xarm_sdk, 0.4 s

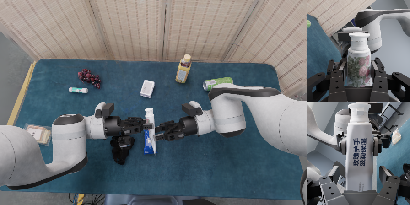R 374 -17 215, -18 98 2, 56 13 -82, 65. L 407 5 238, 0 -100 0, -57 0 82, 38. Camera 228 -5 880, 38 -2 -92, -6 -100 0
right.set_servo_cartesian([373.7, -17.2, 214.7, -88.3, -35.1, 9.7])
right.set_gripper_position(655)
left.set_servo_cartesian([406.5, 5.1, 238.1, 90.3, -34.9, -0.1])
left.set_gripper_position(377)

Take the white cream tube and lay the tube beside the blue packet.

right.set_servo_cartesian([373.6, -17.3, 214.4, -88.2, -35.1, 9.6])
right.set_gripper_position(214)
left.set_servo_cartesian([406.5, 5.1, 238.1, 90.3, -34.7, -0.1])
left.set_gripper_position(0)
